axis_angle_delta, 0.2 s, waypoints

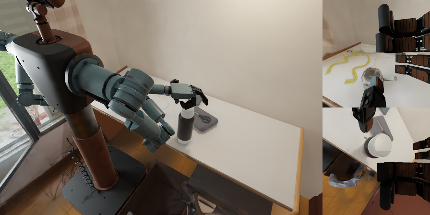R 344 -451 297, 0 0 -100, -17 99 0, 123, tips -76 -49 122, -113 -186 107, -91 -202 100, -14 -81 61, 5 -92 52. L 313 23 145, 59 55 -59, 76 -62 18, 49, tips -74 75 107, -80 134 114, -58 147 113, -12 82 61, 8 92 53. Camera -352 -734 928, 63 40 -67, 54 -84 0

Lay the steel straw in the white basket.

right position: 0.2 0.2 0.0; rotation: -0.18 -0.38 0.91 0.5; gripper: 12.5; thumb: 0.1 0.0 0.0; index: 0.0 0.1 0.0; middle: 0.0 0.1 0.0; ring: 0.0 0.0 0.0; little: 0.0 0.0 0.0
left position: 0.0 0.0 0.0; gripper: 4.1; thumb: 0.0 0.2 -0.1; index: 0.2 -0.5 -0.1; middle: 0.2 -0.6 -0.1; ring: 0.0 0.0 0.0; little: 0.0 0.0 0.0
